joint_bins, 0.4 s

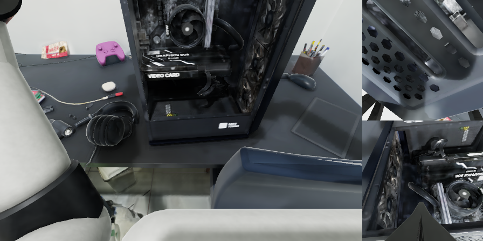R joints 4 139 74 -109 45 -52 -79, 428 -83 428, 38 6 -92, -3 100 5, 0. L joints 33 169 60 -49 70 -38 -94, 628 191 411, 26 -13 -96, -71 65 -28, 89. Torso joints 571. Base. Camera 65 62 491, 70 0 -72, 0 -100 0

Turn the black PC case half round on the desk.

128 129 128 128 126 127 127 0 128 128 128 128 127 128 127 254 128 128 128 128
